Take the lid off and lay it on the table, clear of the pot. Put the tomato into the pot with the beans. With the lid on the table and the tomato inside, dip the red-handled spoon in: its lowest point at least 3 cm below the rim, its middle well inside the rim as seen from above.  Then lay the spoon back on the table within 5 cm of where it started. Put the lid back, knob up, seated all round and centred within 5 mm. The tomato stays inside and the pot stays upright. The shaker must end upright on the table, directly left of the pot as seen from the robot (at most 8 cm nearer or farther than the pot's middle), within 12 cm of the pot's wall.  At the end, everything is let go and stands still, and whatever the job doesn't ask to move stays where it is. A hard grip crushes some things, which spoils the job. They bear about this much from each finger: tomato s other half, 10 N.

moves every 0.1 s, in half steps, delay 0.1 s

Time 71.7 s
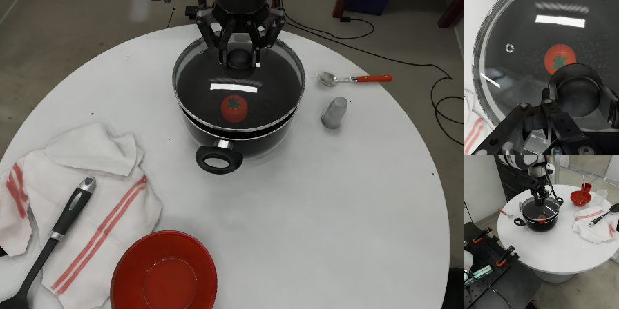C563 R499601342500600500600500499046e504455427

R501510502489500499490
R501516507487500500490
R502518512490500501490
R500518513492500499490
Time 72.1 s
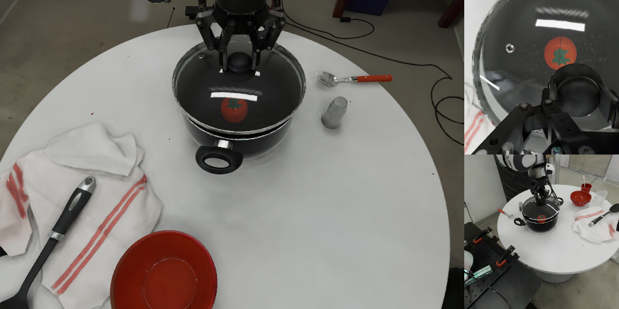C563 R499601341500600494600500499046e504455427

R500516513
R500512513
R499508514
R499504517
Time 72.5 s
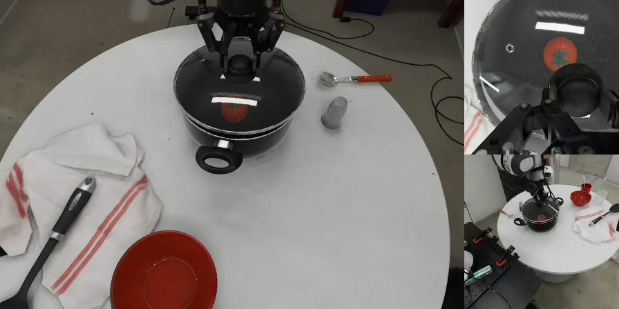C563 R499603342500600492600500499046e504455426

R497504518
R498504520503500500490
R499506517506500500490
R497508513507500499490
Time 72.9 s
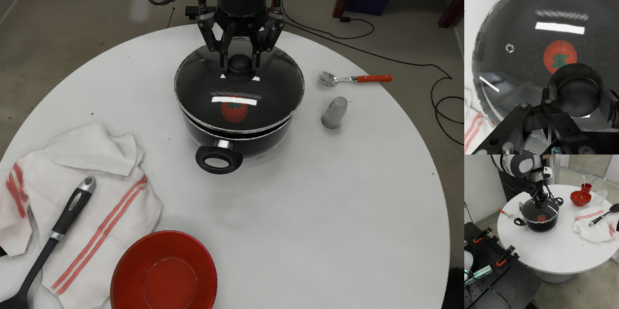C563 R499604343500600492600500499046e504456426

R499512511510500499490
R498514510514500498490
R498516507516500500490
R497516505516500500490
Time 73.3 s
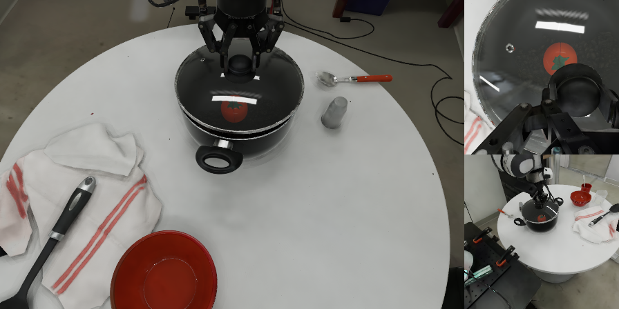C563 R499605343500600494600500499046e504456425

R498514507513500500490
R498512507510500499490
R496508508510500499490
R496506508508500501490
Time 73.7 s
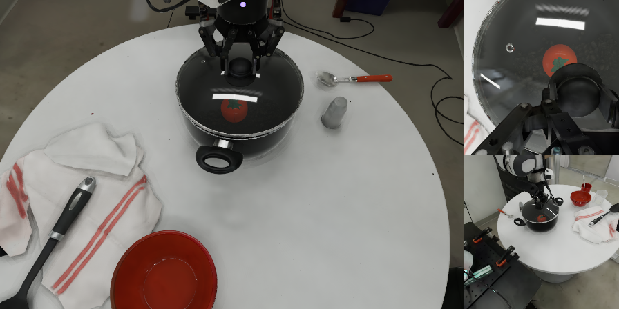C563 R499606343500600497600500499046e504457424

R496506508507500499490
R496504508507500499490
R496504508506500500490
R499502508
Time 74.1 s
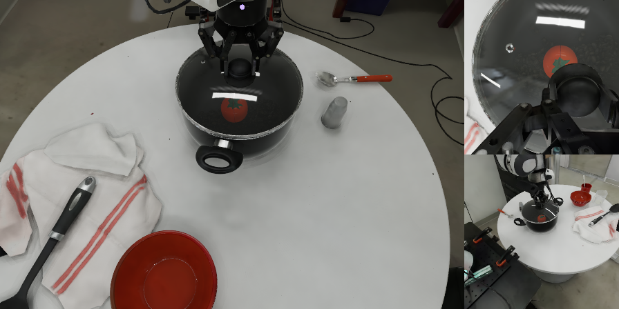C563 R499607343500600498600500499046e504458423

R499502508
R498502507
R500500506
hold
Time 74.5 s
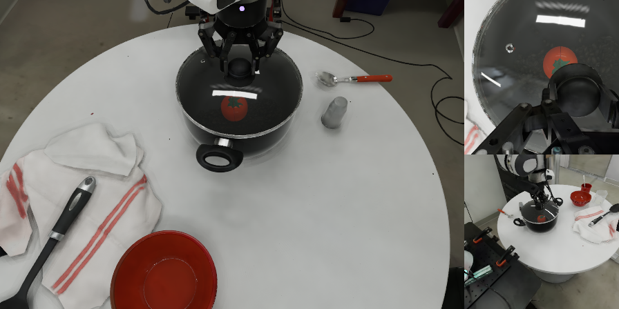C563 R499607344500600500600500500046e504458423

hold
hold
hold
R498500501500502500524
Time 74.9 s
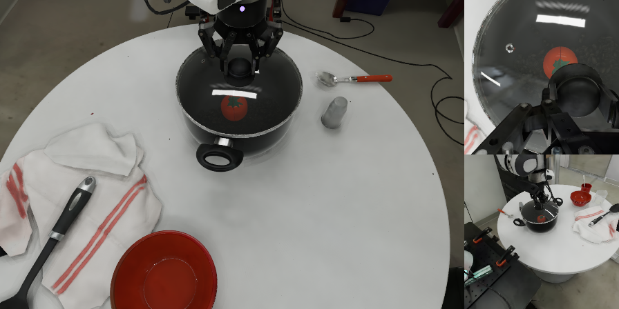C563 R499607344500600500600500500046e504458423

R498500501500502500524
R498500501500500500524
R501500502500500500518
R501500502500500500509
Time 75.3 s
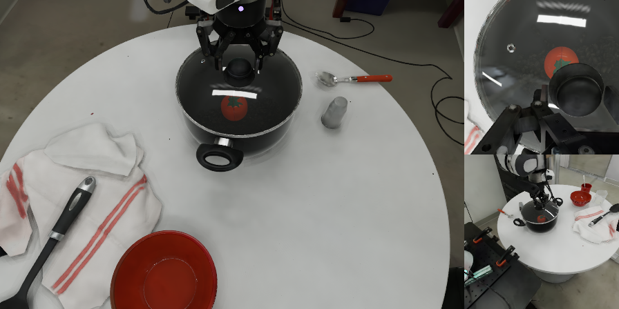C563 R498607344500600500600500500066e504458423

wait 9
R501482502
R501464502
R501426502
R501392502
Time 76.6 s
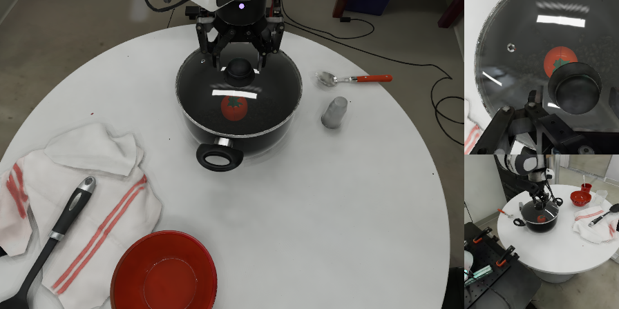C563 R499605344500600500600500500070e504456425

R500378503
R497376505
R496404508
R495432509
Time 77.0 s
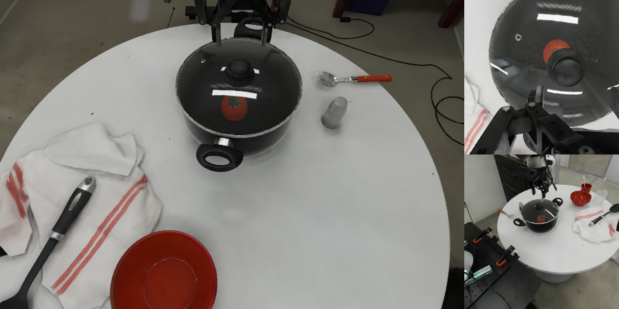C563 R499589343500600500600500500070e503450434

R495466507
R495488504
R496500501
R496504498
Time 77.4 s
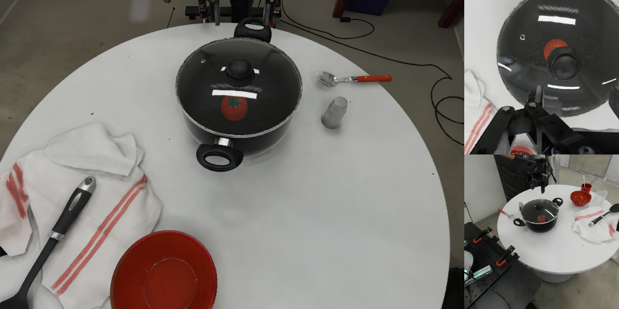C563 R499582344500600500600500500070e503447440

R496504498
R496504495
R497504497
R499502496
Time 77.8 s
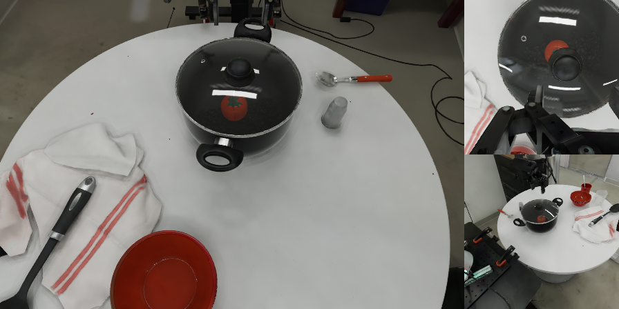C563 R498582344500600500600500499070e503447440

R502504496
R502504496
R502504496
R499504496
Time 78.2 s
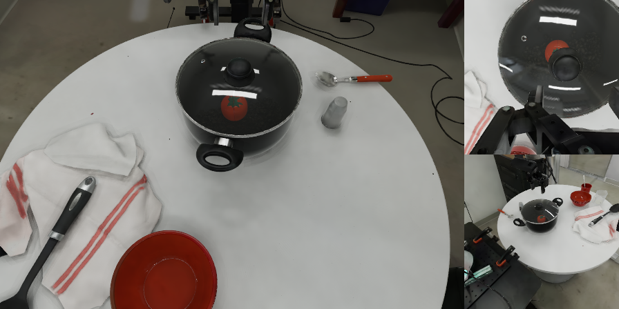C563 R499582344500600500600500500070e503447440

R499504496
R499504496
R499502496
R499502496
R500500494
R500500494
R500498494
R500500494
R499500496
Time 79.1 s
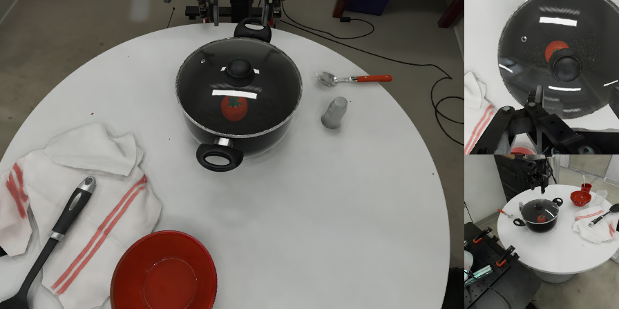C563 R499582344500600501600500500070e503447440

hold
hold
hold
hold
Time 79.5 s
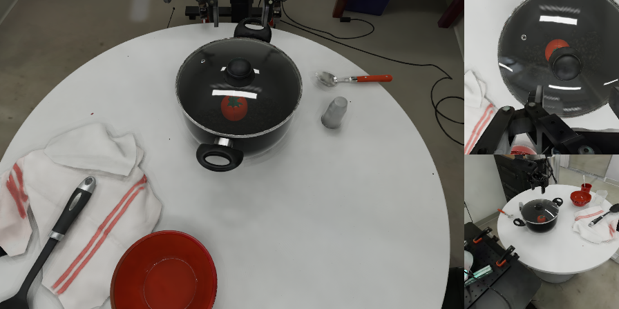C563 R499582344500600500600500500070e503447440

hold
hold
hold
hold
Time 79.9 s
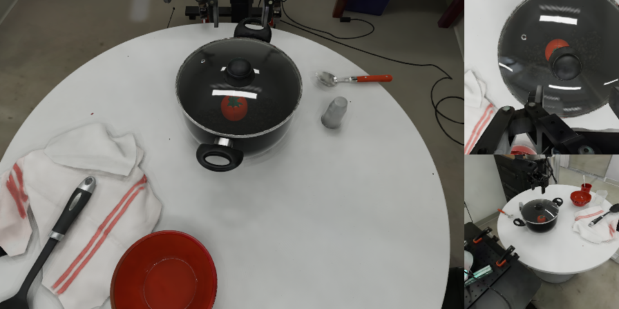C563 R499582344500600500600500500070e503447440

hold
hold
hold
hold
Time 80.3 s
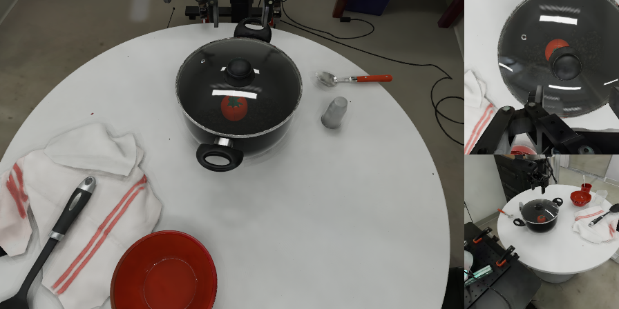C563 R499582344500600500600500500070e503447440

hold
hold
hold
hold
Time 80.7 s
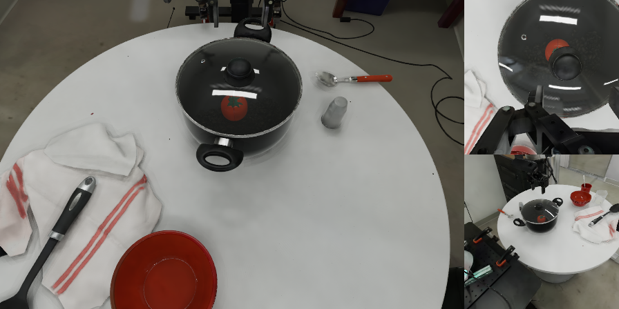C563 R499582344500600500600500500070e503447440

done
